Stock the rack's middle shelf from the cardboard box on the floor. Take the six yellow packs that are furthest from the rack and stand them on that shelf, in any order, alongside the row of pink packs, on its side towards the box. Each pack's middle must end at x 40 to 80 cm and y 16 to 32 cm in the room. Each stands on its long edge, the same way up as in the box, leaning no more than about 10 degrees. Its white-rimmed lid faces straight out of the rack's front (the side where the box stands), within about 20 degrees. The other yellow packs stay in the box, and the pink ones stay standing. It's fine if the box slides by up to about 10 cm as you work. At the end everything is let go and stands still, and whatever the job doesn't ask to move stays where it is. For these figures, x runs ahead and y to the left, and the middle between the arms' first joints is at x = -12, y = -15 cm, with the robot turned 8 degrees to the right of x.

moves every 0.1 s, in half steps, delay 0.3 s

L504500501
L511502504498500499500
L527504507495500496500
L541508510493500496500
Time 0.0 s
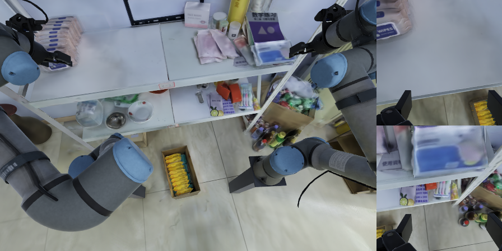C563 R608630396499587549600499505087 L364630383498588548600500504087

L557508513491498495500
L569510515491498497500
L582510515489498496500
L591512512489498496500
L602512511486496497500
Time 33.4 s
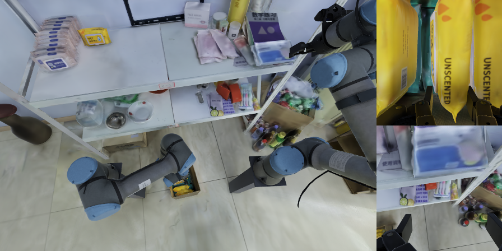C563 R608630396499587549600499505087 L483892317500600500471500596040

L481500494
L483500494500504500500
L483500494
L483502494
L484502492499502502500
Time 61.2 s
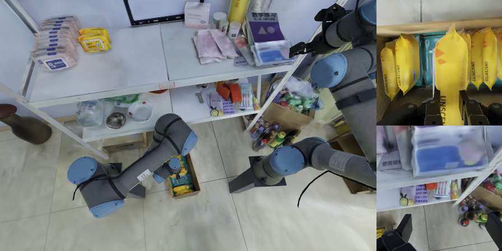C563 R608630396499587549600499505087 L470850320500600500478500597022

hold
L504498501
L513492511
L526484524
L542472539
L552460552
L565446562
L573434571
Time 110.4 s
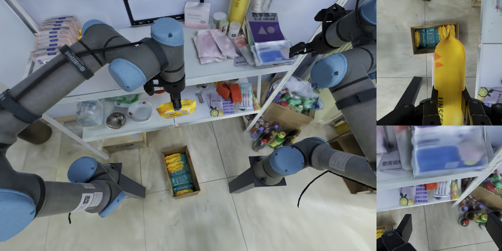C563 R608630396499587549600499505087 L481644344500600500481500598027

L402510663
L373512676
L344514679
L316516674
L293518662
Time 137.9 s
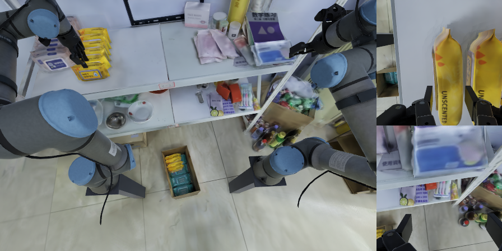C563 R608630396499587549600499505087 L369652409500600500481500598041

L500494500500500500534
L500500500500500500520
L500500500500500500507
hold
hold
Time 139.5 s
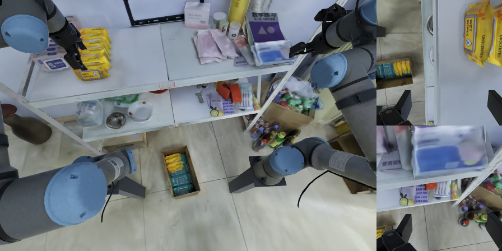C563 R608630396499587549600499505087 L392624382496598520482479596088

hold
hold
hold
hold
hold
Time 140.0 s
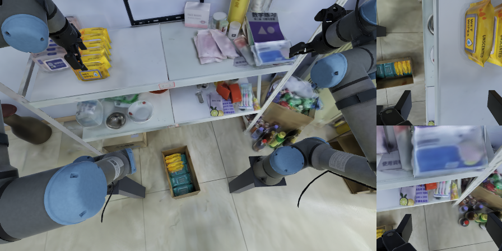C563 R608630396499587549600499505087 L392624382496598520481480596088

hold
hold
hold
hold
hold
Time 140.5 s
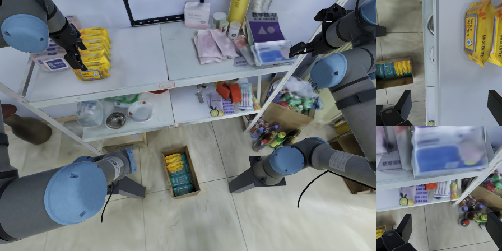C563 R608630396499587549600499505087 L392624382496598520482480596088

done
